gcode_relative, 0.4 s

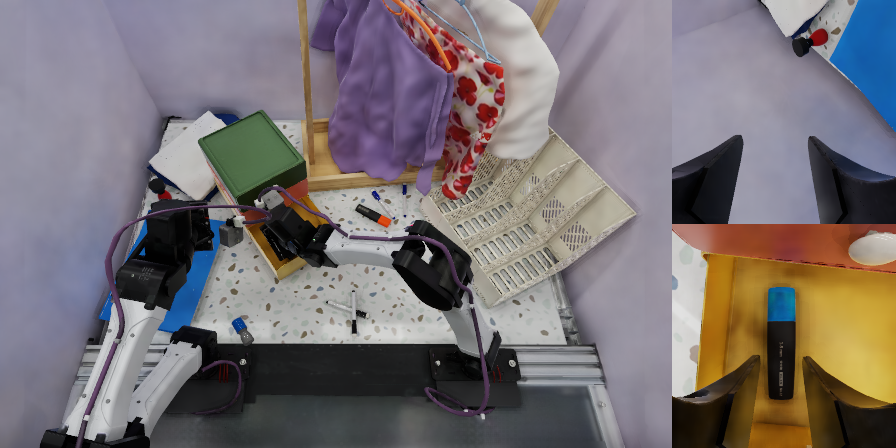R 297 150 55, 58 49 -65, 65 -76 0, 38. L 249 353 261, 82 20 -54, -55 1 -83, 55. Camera -167 11 968, 49 0 -87, 0 -100 0

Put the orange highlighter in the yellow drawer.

T1 G91 G1 X-8.7 Y-8.4 Z42.0 A-0.7 B0.4 C-0.1 S38.0
T2 G91 G1 X-0.1 Y0.3 Z0.3 A0.0 B0.0 C0.0 S55.6
